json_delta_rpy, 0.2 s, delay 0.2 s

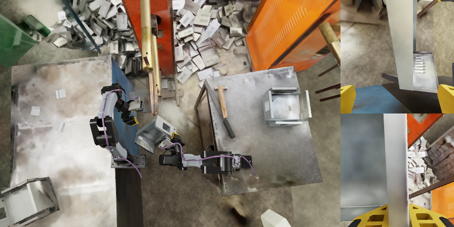R 156 46 33, 89 18 -41, 41 -72 57, 11. L 256 250 87, -34 -54 -77, -90 -4 43, 80. Camera 23 -6 1257, 21 5 -98, 0 -100 -5

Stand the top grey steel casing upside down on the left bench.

{"right": {"position": {"x": -0.3, "y": 0.6, "z": 0.2}, "rotation": {"roll": 0.2, "pitch": -0.1, "yaw": 0.0}, "grip": 0.00}, "left": {"rotation": {"roll": 0.0, "pitch": 0.2, "yaw": -0.1}}}
